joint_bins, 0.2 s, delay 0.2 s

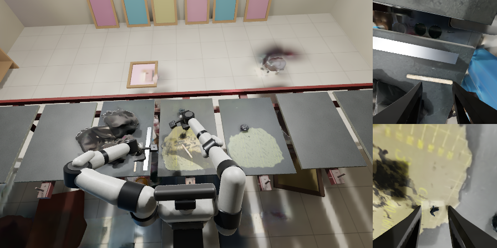R joints -41 -12 -27 -38 -67 5 -76, 573 -2 13, 1 0 -100, 94 34 0, 35. L joints -82 64 -102 -111 24 38 -38, 322 265 102, 0 0 -100, -98 -19 0, 39. Camera -131 -14 1196, 53 1 -85, -3 -100 -2

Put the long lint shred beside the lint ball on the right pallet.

130 125 135 129 120 126 128 102 128 128 128 128 128 128 128 112
